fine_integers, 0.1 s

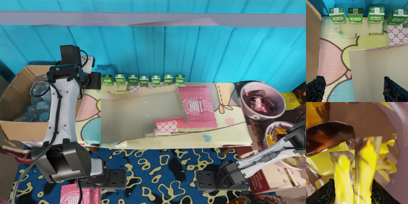R 153 -659 73, 0 1 -100, -43 -90 -1, 39. L 338 306 264, 57 0 -82, 0 -100 0, 64. Camera -147 49 854, 55 -1 -83, 1 -100 1
15253,-65858,7295,-30530,6946,48,3926,33781,30562,26414,-29932,5,-9432,6438

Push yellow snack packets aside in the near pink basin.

12211,-67287,7893,-29671,10096,25,3738,33781,30556,26416,-29940,12,-9449,6384
